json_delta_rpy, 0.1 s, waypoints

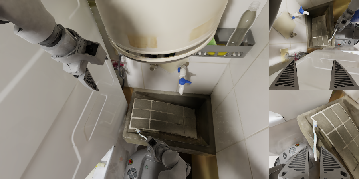R 375 32 52, 31 41 -86, 87 -49 8, 38. L 476 232 585, 33 0 -94, -94 0 -33, 119. Camera 196 -46 978, 50 27 -83, 28 -95 -14

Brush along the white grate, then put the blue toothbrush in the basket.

{"right": {"position": {"x": 8.8, "y": 1.0, "z": -8.2}, "rotation": {"roll": -1.0, "pitch": 3.4, "yaw": -1.0}}}
